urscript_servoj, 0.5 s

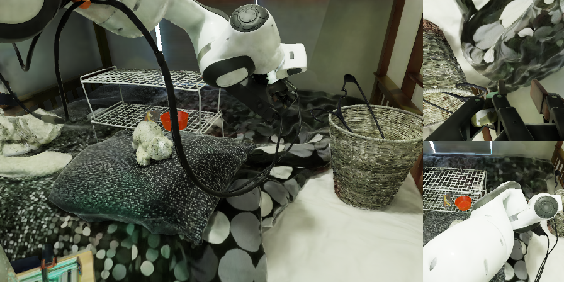R joints 27 13 -8 -110 45 163 -29, 714 254 334, 56 41 -72, -28 91 31, 34. Camera 240 -366 617, 33 82 -47, 92 -40 -5
servoj([0.4791, 0.2339, -0.1381, -1.9119, 0.7918, 2.8435, -0.5142])
rq_move(155)

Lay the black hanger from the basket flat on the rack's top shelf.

servoj([0.5164, 0.4553, -0.2426, -1.6263, 0.6876, 2.7981, -0.1013])
